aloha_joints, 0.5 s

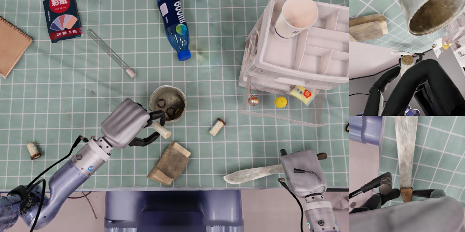R joints 10 -72 2 -109 -65 64 -66, 298 -332 59, 5 -3 -100, 96 27 4, 22, tips 2 96 116, -12 117 143, -13 78 80, -33 85 79, -50 86 72. L joints -68 -85 14 -93 64 74 -8, 385 23 154, -20 -81 -56, 84 -43 33, 20, tips 13 95 115, 35 115 141, 29 86 80, 43 86 70, 61 88 61. Camera 347 -27 801, 11 2 -99, 3 -100 -2
[-1.182, -1.479, 0.243, -1.622, 1.120, 1.287, -0.135, 0.19, 0.013, 0.095, 0.115, 0.035, 0.115, 0.141, 0.029, 0.086, 0.080, 0.043, 0.086, 0.070, 0.061, 0.088, 0.061, 0.178, -1.263, 0.040, -1.901, -1.127, 1.121, -1.156, 0.21, 0.002, 0.096, 0.116, -0.012, 0.117, 0.143, -0.013, 0.078, 0.080, -0.033, 0.085, 0.079, -0.050, 0.086, 0.072]

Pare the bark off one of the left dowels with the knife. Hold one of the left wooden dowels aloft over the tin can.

[-1.223, -1.565, 0.270, -1.699, 1.095, 1.454, 0.435, 0.00, 0.013, 0.095, 0.115, 0.035, 0.115, 0.141, 0.029, 0.086, 0.080, 0.043, 0.086, 0.070, 0.061, 0.088, 0.061, 0.180, -1.396, 0.050, -1.730, -1.068, 1.082, -1.092, 0.00, 0.002, 0.095, 0.116, -0.012, 0.117, 0.143, -0.013, 0.078, 0.080, -0.033, 0.085, 0.079, -0.050, 0.086, 0.072]
